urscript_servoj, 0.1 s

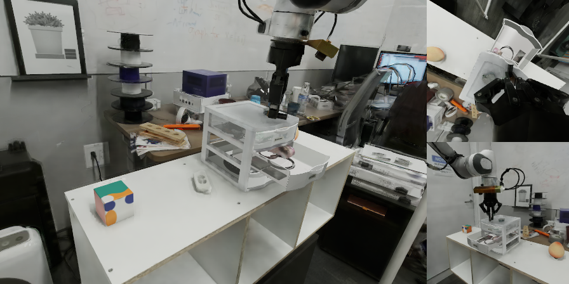R joints -6 20 8 -101 -4 122 -29, 648 8 197, 1 -1 -100, -52 85 -1, 14. Camera 278 504 365, 70 -59 -40, -61 -79 9
servoj([-0.1082, 0.3453, 0.1379, -1.7615, -0.0704, 2.1272, -0.4989])
rq_move(215)

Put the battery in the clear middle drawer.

servoj([-0.1093, 0.3119, 0.1404, -1.7341, -0.0609, 2.0516, -0.5040])
rq_move(255)
